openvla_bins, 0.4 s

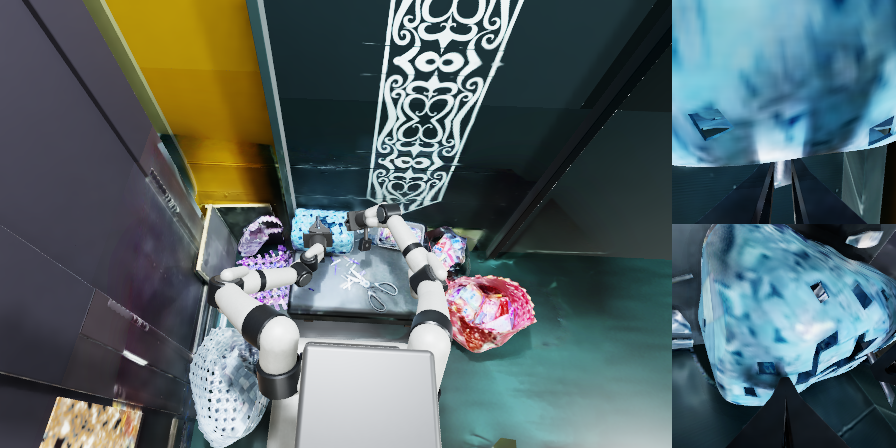R 38 -2 1425, -56 13 82, -82 8 -57, 0. L -66 0 1404, -4 -66 75, -100 3 -2, 12. Camera 1340, 0 -51 -86

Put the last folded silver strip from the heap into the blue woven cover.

128 128 128 128 128 128 0 129 127 128 128 127 128 73
